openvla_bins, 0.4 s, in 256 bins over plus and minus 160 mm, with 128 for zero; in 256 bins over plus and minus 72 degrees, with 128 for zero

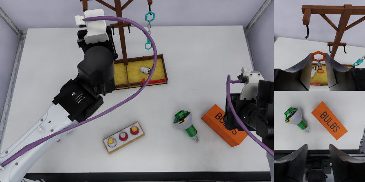R 299 82 661, 1 -14 99, 100 -1 -1, 47. L -108 -161 613, -17 -89 43, 98 -17 3, 27. Camera 899, -2 -37 -93

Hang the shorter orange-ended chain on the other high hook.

128 128 128 128 128 128 142 118 117 127 127 128 128 2
